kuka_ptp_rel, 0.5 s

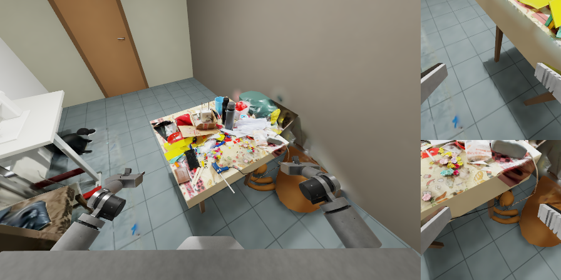R joints 110 -89 72 83 -10 -57 -158, 540 -436 157, 75 -2 -67, -1 -100 1, 78. L joints -81 -92 106 -99 23 43 -25, 517 428 97, 76 1 -65, 1 -100 0, 78. Torso joints 56. Base. Camera 85 -3 819, 69 0 -72, -1 -100 0

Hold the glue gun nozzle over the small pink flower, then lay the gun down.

SET_base({forward 23.3, left -2.6, turn_left 2.79})
